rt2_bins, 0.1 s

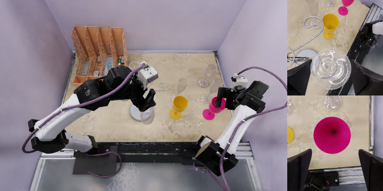R 201 -411 213, 62 -5 -79, -10 -99 -2, 88. L 151 -11 382, 35 -78 -51, -87 -47 13, 69. Camera -161 11 951, 49 0 -87, 0 -100 0

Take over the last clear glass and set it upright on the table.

0 129 127 131 129 128 128 0 128 130 128 128 128 128 174
